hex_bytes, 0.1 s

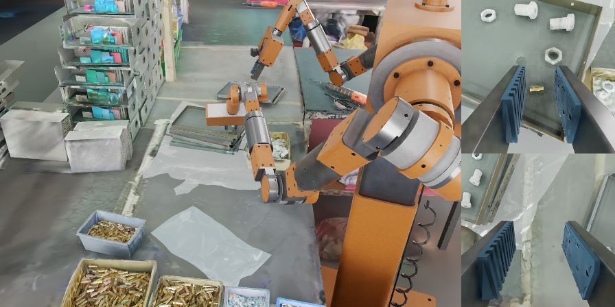R 86 573 1394, -43 90 1, 1 0 100, 37. L -2 667 1183, -4 72 70, 100 0 6, 21. Camera 760, 0 55 83, 100 0 0

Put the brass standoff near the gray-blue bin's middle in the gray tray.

80080080080080080092A8367DD7758087FC7FBC2D
